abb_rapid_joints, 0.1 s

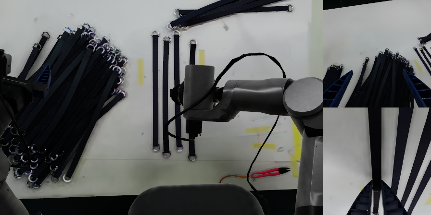R joints -78 -33 100 -83 120 -53 -3, 395 -90 23, 18 -3 -98, 5 100 -2, 16. L joints -6 14 33 -126 -137 -83 -63, 431 321 250, 78 -22 -59, -25 -97 2, 102. Camera 144 8 1172, 18 -1 -98, -4 -100 0
T_ROB_R: MoveAbsJ [-78.0,-32.8,100.4,-83.3,119.7,-53.4,-2.9], vmax, fine, tool0;
T_ROB_R: g_MoveTo 15.7;
T_ROB_L: MoveAbsJ [-6.1,14.3,32.7,-126.1,-136.5,-83.2,-63.4], vmax, fine, tool0;
T_ROB_L: g_MoveTo 102.2;

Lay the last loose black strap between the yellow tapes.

T_ROB_R: MoveAbsJ [-77.8,-30.7,100.3,-79.3,118.3,-52.5,-6.0], vmax, fine, tool0;
T_ROB_R: g_MoveTo 0.0;
